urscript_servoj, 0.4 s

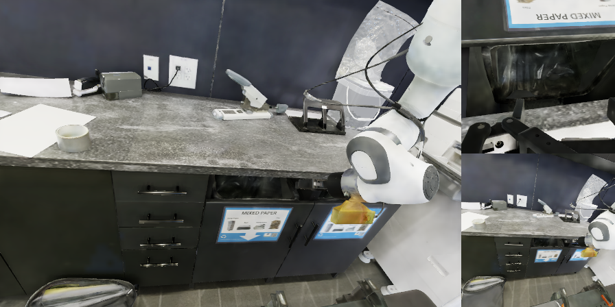R joints 12 25 -24 -140 142 143 -145, 526 -86 -12, 71 15 -69, -7 99 14, 88. Camera 34 353 432, 80 -25 -54, -18 -97 18
servoj([0.2107, 0.4302, -0.4166, -2.4474, 2.4818, 2.4916, -2.5371])
rq_move(1)

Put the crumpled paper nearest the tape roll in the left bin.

servoj([0.2546, 0.2334, -0.4322, -2.5010, 2.3651, 2.6901, -2.4379])
